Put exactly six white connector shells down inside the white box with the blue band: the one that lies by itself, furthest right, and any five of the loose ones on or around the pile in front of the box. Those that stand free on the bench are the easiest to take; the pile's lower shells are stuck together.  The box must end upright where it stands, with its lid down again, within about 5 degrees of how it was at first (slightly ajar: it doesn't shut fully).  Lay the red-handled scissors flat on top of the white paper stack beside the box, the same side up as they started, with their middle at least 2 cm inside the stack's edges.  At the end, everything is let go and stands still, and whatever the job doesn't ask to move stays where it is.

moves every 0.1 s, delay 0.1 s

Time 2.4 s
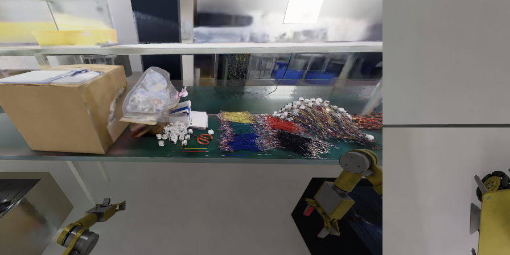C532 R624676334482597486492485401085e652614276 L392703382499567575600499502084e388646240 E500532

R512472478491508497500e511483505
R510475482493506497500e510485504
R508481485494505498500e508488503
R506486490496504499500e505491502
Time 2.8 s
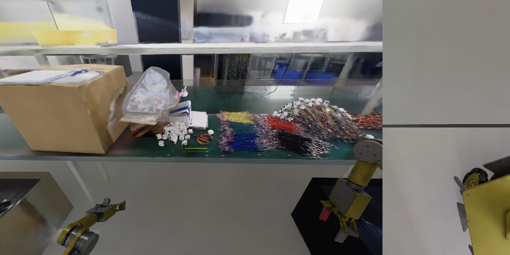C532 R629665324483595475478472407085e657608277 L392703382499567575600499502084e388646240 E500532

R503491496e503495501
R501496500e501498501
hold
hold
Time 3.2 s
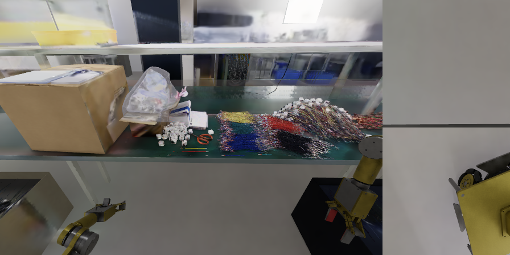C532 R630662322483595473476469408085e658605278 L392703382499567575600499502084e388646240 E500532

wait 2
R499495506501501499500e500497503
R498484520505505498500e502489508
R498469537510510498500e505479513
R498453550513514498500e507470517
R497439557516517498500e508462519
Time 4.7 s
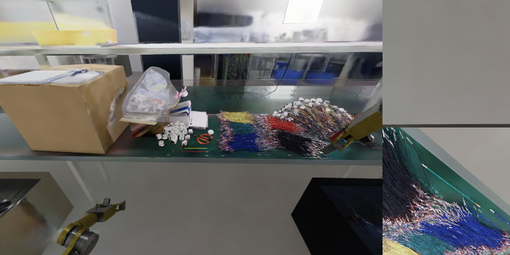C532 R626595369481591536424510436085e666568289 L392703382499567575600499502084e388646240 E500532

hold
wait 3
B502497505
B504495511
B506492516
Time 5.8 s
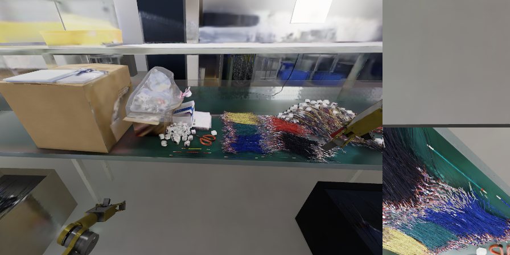C532 R628596369481591537423510437085e668568289 L393705381499567575600499502084e389648239 E500532

B508489521
B508490521
B508489521
B508490521
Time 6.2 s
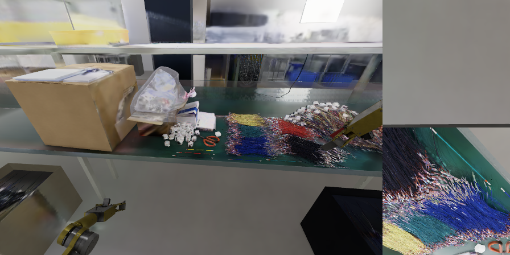C532 R627596370481591537424510436085e667569289 L392705379498567575600499503084e390648237 E500532

B508490521
B508490522
B508490522
B508489522
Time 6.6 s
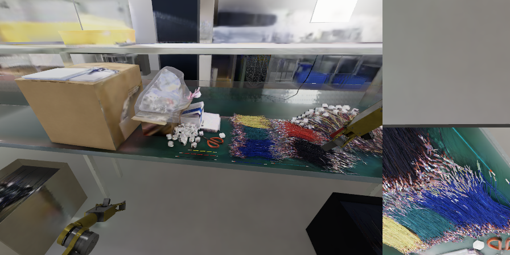C532 R623594373481591537424510436085e664567293 L389703382498567575600499504084e386646240 E500532

B508489521
B508489521
B508490521
B508490521
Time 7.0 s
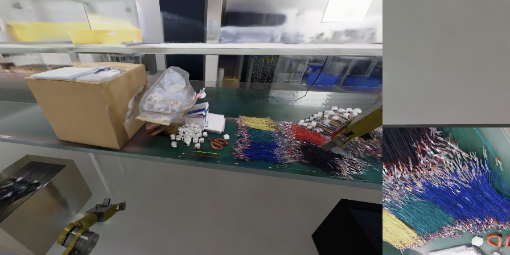C532 R627596369481591537423510436085e667569289 L392705379499567575600499503084e389649237 E500532

B508490521
B508490521
B508490521
B508490521
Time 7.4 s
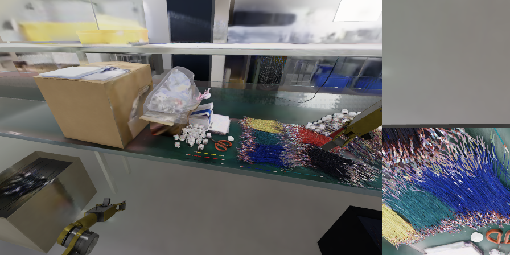C532 R628596370481591537424510436085e669569290 L393705379498567575600499504084e391648237 E500532

B508490521
B508489522
B508489522
B508489522
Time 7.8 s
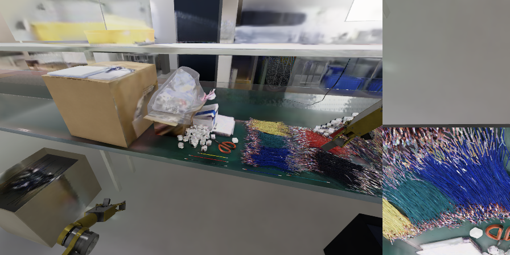C532 R627594371481591537424510436085e668566291 L393703381498567575600499503084e390646239 E500532

B508490521
B508490521
B508490521
B508489521
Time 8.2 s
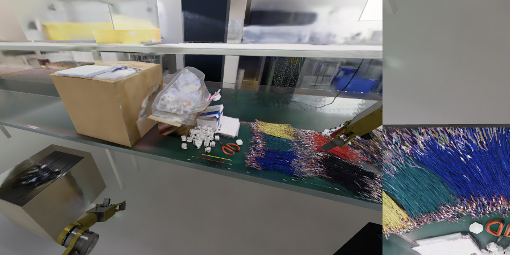C532 R628595370481591537423510437085e668567290 L393704381499567575600499503084e390647239 E500532

B508489521
B508489521
B508490521
B508490521
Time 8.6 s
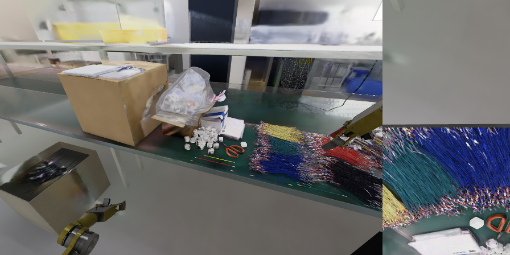C532 R629595372481591537424510436085e670568292 L395704382498567575600499503084e392648240 E500532

B508490521
B508490522
B508489522
B507489522
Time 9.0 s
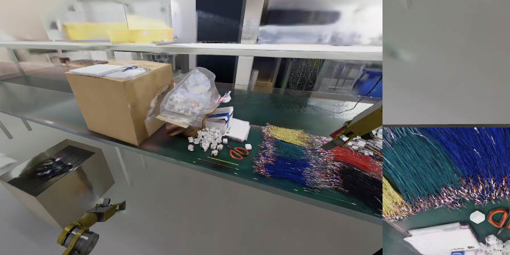C532 R627597366481591537423510437085e667570286 L392706377499567575600499503084e389649235 E500532

B507489521
B507489521
B508490521
B508490521
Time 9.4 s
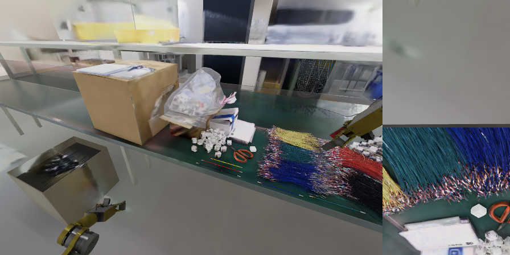C532 R626595370481591537423510437085e666568290 L391704381499567575600499503084e388648239 E500532

B508490521
B508489521
B508489521
B508489522
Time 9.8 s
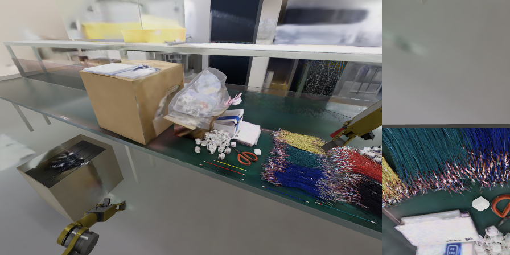C532 R633596369481591537423510437085e672568289 L398705382499567575600499502084e394648240 E500532

B507490521
B507490521
B507490521
B508489522
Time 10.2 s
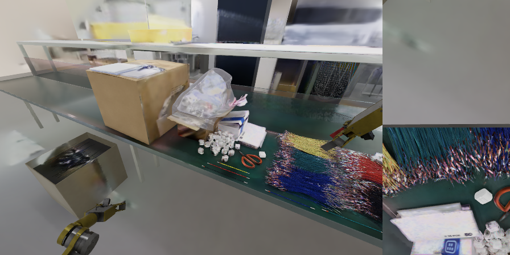C532 R630595371481591537423510437085e670568291 L395704382499567575600499503084e392647240 E500532

B508489522
B508489522
B508489521
B507489521
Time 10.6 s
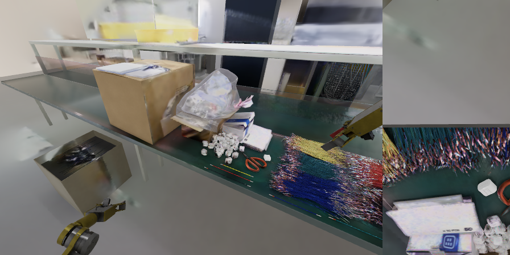C532 R630599371481591537424510436085e671572291 L396708381498567575600499503084e393652239 E500532

B507489521
B507490521
B508490521
B508490521
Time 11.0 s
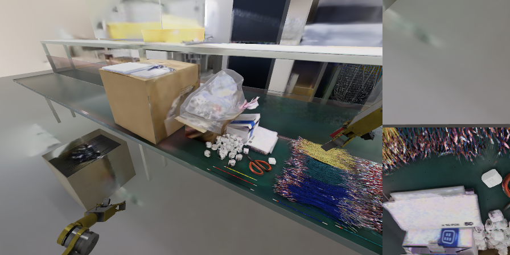C532 R627596368481591537423510437085e668569287 L393705379499567575600499503084e389649237 E500532

B508489521
B507489521
B507489521
B507489521
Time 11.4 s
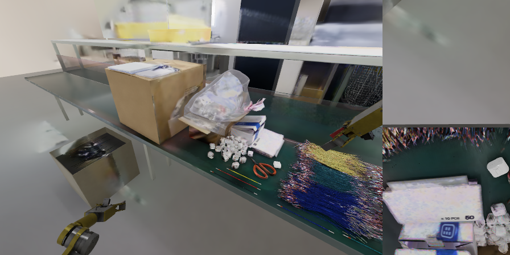C532 R623593372481591537424510436085e664566292 L389702381498567575600499504084e387646239 E500532

B507489521
B508489522
B508490522
B508490521
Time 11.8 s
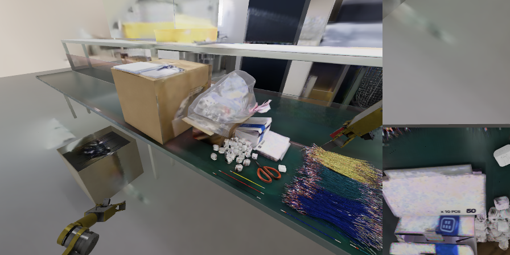C532 R632595372481591537423510437085e672568291 L398704383499567575600499503084e394648241 E500532

B507490521
B507489521
B507489521
B507489521
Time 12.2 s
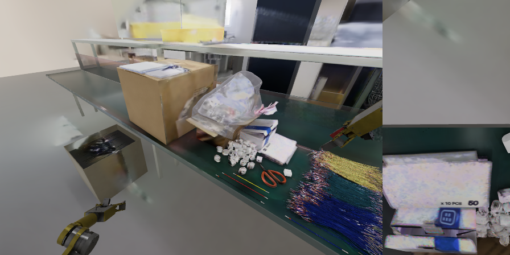C532 R628594371481591537424510436085e669567291 L394703380498567575600499504084e392647238 E500532

B507489522
B507489521
B507489521
B505492516
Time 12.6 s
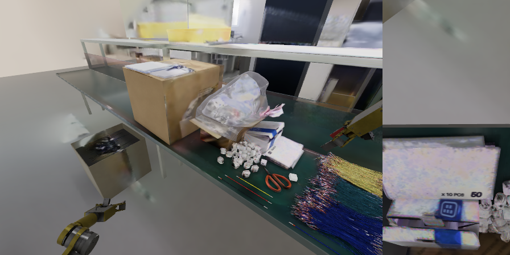C532 R625598371481591537423510436085e666571290 L391707381499567575600499503084e388650239 E500532

B503495510
B502497505
hold
hold
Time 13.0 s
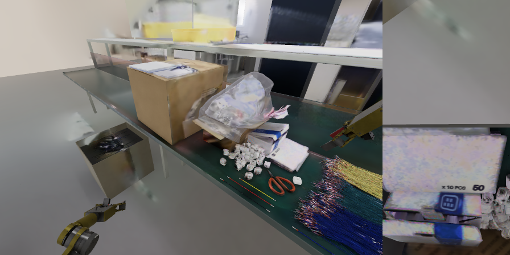C531 R628599371481591537424510436085e669572291 L394708381498567575600499503084e391651239 E500532

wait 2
R492505505501500501500e498504502
R474515517503499505500e495515504
R453526527505497509500e492527505
R439532530507496512500e490536504
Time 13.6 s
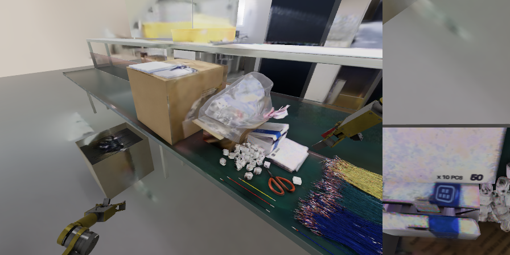C531 R620603376475588540424508436085e668576292 L394708381498567575600499503084e391651239 E500532

R437531525507496514500e490539501
R446526517505497513500e491534499
R466517508503499508500e494521498
R487508501500500503500e498509499
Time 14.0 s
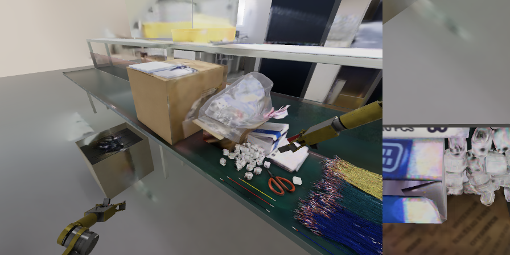C531 R596614386458578547426501433085e664589292 L394708381498567575600499503084e391651239 E500532

R498502500
hold
hold
hold
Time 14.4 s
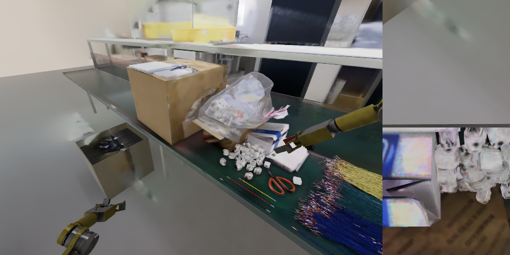C531 R594615386457577547426500433085e663592292 L394708381498567575600499503084e391651239 E500532

R497504503
R494508506
R493509507501499500500
R494509507
R494507507
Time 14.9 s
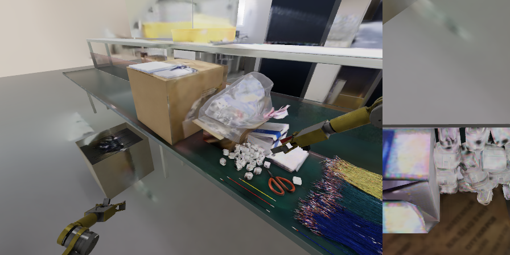C531 R592617389456577547426500432085e662593294 L394708381498567575600499503084e391651239 E500532

R492504507
R493497506
R495490505
R497488504
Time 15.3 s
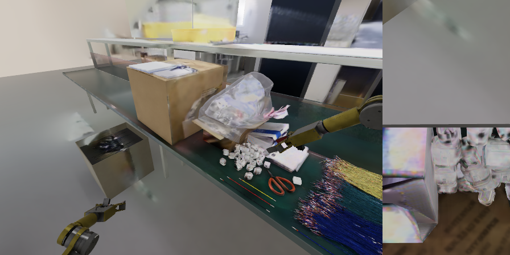C531 R589618392456577547427500432085e659593296 L394708381498567575600499503084e391651239 E500532

R497487503
R497487503
R497487504
R496488505502500502500
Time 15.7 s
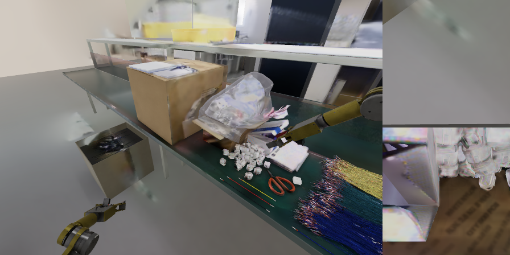C531 R588612393456577547427500432085e658590299 L394708381498567575600499503084e391651239 E500532

R495488505503500503500
R495489505503500502500
R495489505503500502500
R495490505502500503500
